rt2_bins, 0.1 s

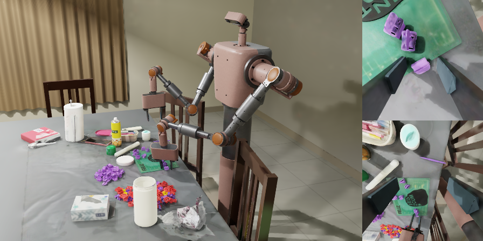R 367 -404 180, -2 1 -100, -100 -2 2, 78. L 404 -49 17, -17 -30 -94, -86 51 -1, 48. Camera 940 1679 950, -32 -88 -34, -94 34 0

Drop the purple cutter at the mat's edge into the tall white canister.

0 128 128 128 128 128 128 0 128 128 128 128 128 128 123
